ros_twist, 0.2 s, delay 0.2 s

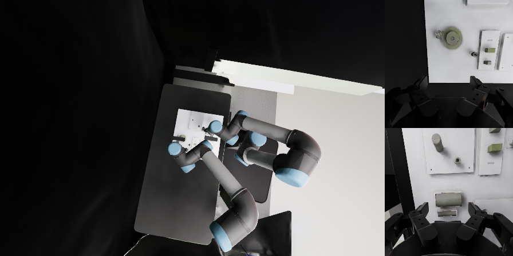R 316 -254 65, 0 0 -100, 100 -4 0, 80. L 536 -84 106, 0 0 -100, -100 -2 0, 85. Camera 434 -82 1293, 2 -14 -99, -99 -16 0

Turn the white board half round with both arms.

right_twist: {linear: {x: 0.005, y: -0.006, z: 0.006}, angular: {x: -0.01, y: -0.02, z: 0.00}}
right_gripper: {position: 0.080}
left_twist: {linear: {x: 0.000, y: 0.002, z: -0.003}, angular: {x: 0.00, y: 0.00, z: 0.00}}
left_gripper: {position: 0.085}
